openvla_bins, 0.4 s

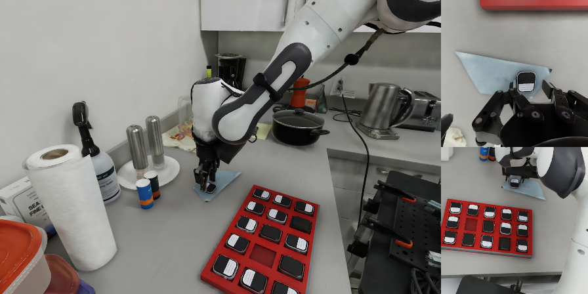R -42 124 720, -3 88 48, -45 42 -79, 55. Camera 483, 2 -88 -48

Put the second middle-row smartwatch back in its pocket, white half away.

128 135 131 128 128 128 160
